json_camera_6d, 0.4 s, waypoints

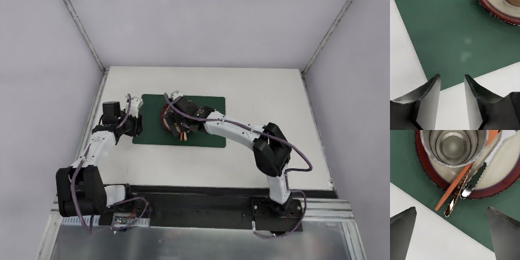R -54 -23 958, -34 -12 93, 84 -49 24, 86. L -251 -12 977, 31 -22 92, 92 31 -23, 27. Camera 950, -1 -49 -87
{"right": {"position": [-0.054, -0.023, 0.958], "rotation": [-0.427, -0.865, -0.265, 0.839, -0.488, 0.240], "gripper": 0.086}, "left": {"position": [-0.251, -0.012, 0.977], "rotation": [0.238, -0.923, -0.302, 0.921, 0.314, -0.232], "gripper": 0.027}}

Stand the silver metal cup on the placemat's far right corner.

{"right": {"position": [-0.074, -0.062, 0.937], "rotation": [-0.366, -0.843, -0.395, 0.838, -0.483, 0.254], "gripper": 0.086}, "left": {"position": [-0.254, -0.027, 0.966], "rotation": [0.250, -0.902, -0.352, 0.924, 0.331, -0.192], "gripper": 0.026}}
